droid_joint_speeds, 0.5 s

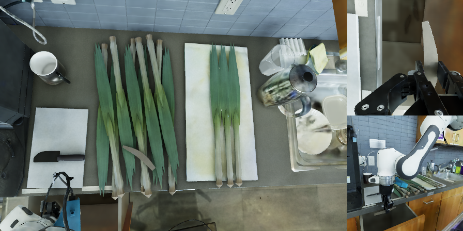R joints 13 21 37 -129 -22 143 -20, 343 417 134, 1 0 -100, -100 9 -1, 25. Camera 489 141 998, 15 -16 -97, -16 -98 14

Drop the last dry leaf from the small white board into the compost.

[0.00, 0.01, 0.00, 0.00, 0.00, 0.00, 0.00, 1.00]
